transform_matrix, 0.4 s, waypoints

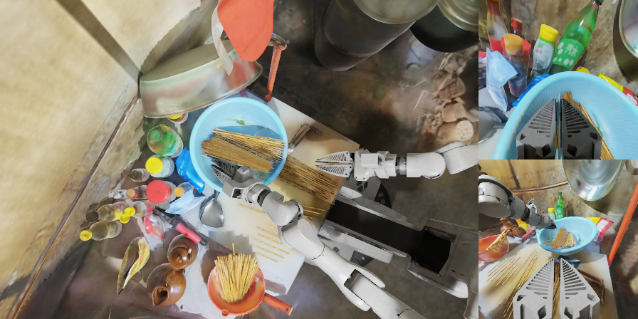R 415 -112 163, 83 32 -46, 31 -95 -9, 12. L 743 29 110, 79 -16 -59, 10 -92 37, 11. Camera 640 61 1379, 3 -6 -100, -92 -40 0
right matrix: 0.468 0.310 0.828 0.415 0.067 -0.946 0.317 -0.112 0.881 -0.092 -0.463 0.163; gripper: 0.012
left matrix: 0.604 0.097 0.791 0.743 0.352 -0.923 -0.156 0.029 0.715 0.373 -0.592 0.110; gripper: 0.011

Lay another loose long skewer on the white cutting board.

left matrix: 0.627 0.085 0.775 0.749 0.302 -0.943 -0.141 0.018 0.718 0.323 -0.616 0.079; gripper: 0.020
